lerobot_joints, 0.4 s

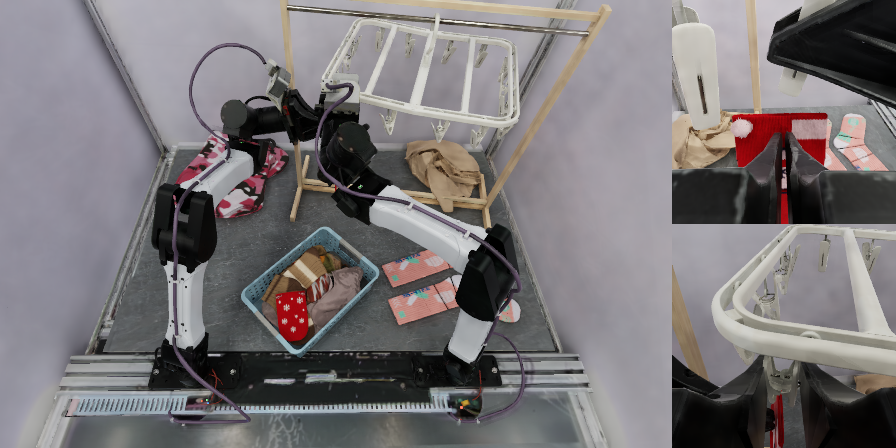R joints 49 101 93 31 53 -20, 426 -27 439, 97 -9 23, -9 -100 1, 21. L joints -17 122 103 62 71 -43, 434 -6 374, -6 -97 23, -100 6 3, 1. Camera -193 1 891, 57 -2 -82, -1 -100 2
{"right_j1.pos": 49.0, "right_j2.pos": 100.9, "right_j3.pos": 93.1, "right_j4.pos": 31.0, "right_j5.pos": 52.9, "right_j6.pos": -19.9, "right_grip.pos": 24, "left_j1.pos": -17.0, "left_j2.pos": 122.1, "left_j3.pos": 103.4, "left_j4.pos": 62.2, "left_j5.pos": 71.2, "left_j6.pos": -43.0, "left_grip.pos": 2}

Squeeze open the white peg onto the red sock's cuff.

{"right_j1.pos": 49.1, "right_j2.pos": 99.1, "right_j3.pos": 91.7, "right_j4.pos": 27.4, "right_j5.pos": 51.0, "right_j6.pos": -17.8, "right_grip.pos": 19, "left_j1.pos": -17.2, "left_j2.pos": 122.1, "left_j3.pos": 102.5, "left_j4.pos": 63.4, "left_j5.pos": 71.1, "left_j6.pos": -42.5, "left_grip.pos": 1}
